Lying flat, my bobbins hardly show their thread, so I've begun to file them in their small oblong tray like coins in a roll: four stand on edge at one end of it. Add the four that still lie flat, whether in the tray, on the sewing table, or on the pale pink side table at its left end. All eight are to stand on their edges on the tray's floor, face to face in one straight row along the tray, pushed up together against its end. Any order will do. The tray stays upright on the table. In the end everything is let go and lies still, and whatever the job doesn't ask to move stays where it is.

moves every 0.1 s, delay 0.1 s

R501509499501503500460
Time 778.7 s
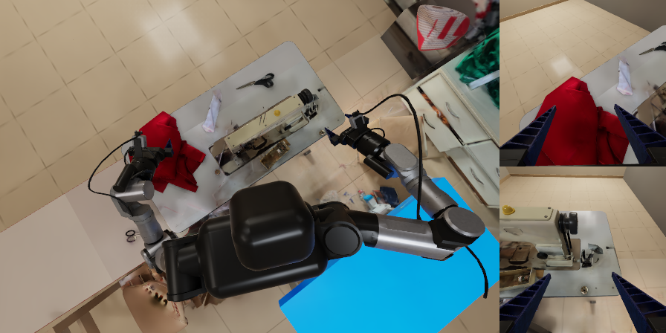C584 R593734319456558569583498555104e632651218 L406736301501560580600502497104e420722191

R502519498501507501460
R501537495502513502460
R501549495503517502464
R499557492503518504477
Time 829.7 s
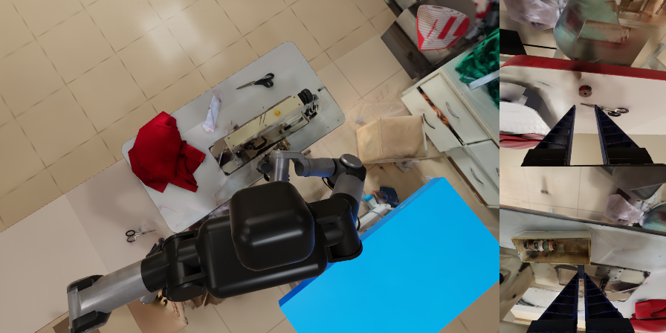C584 R523767283496598520427511432010e592711262 L391790184473591530426500433035e392664170

R523505510
R510503505e511489502
R504501502e504493504
hold
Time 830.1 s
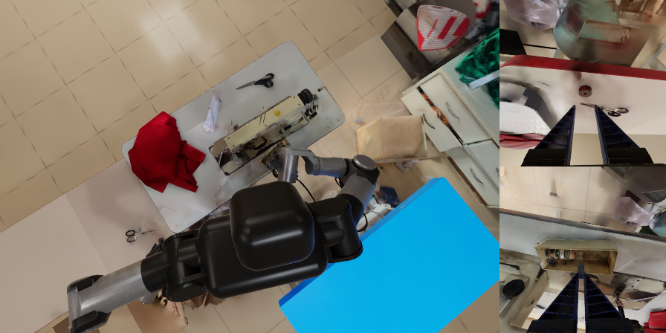C584 R532769287498598522427514433010e600706260 L391790184473591530426500433035e392664170

hold
hold
R501507500504500496500
R502513500507500493500
R502522497506499492500
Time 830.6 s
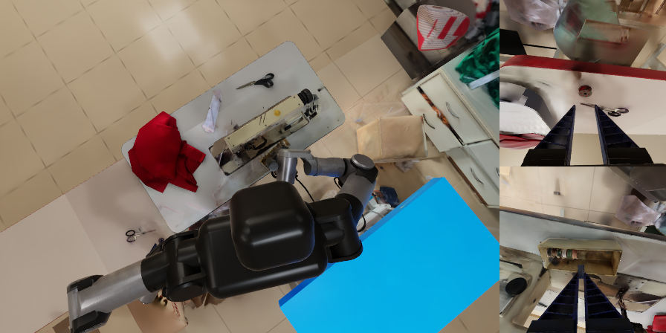C584 R532770288502597526428519434010e599707261 L391790184473591530426500433035e392664170

R504527500507499492500
R504523499503500495500
R504516498
R503508502
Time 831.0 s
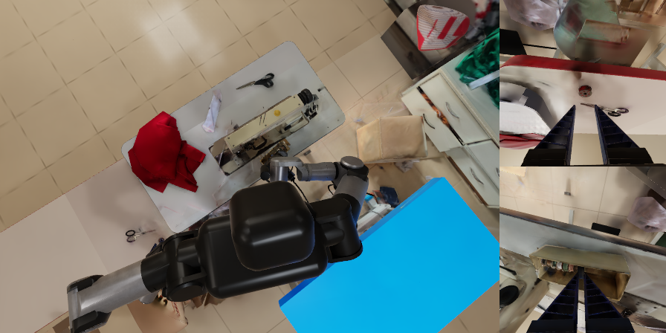C584 R533779288509594533430529435010e595711259 L391790184473591530426500433035e392664170

R503504501
hold
hold
hold
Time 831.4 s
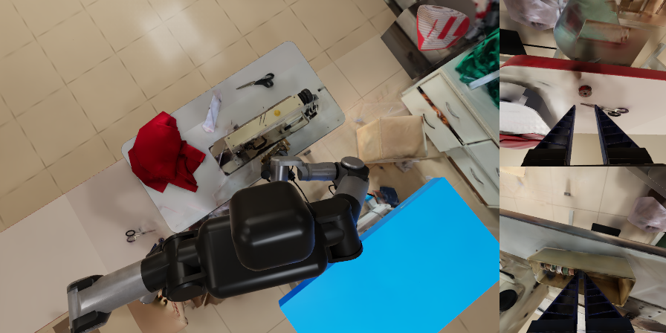C584 R534781288509594532430529435010e595711259 L391790184473591530426500433035e392664170

hold
R500500500500500500506
R500500500500500500506
R500498500
R500496500
R500487500500500501500
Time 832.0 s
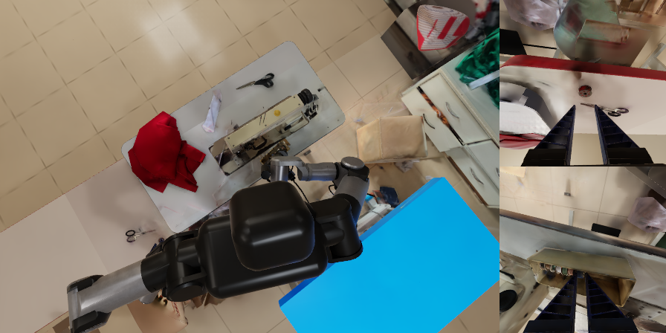C584 R534780288510594532430529435015e595711259 L391790184473591530426500433035e392664170

R499479501499500502500
R496475502493500509500
R494475501487500516500
R496480504488501515500
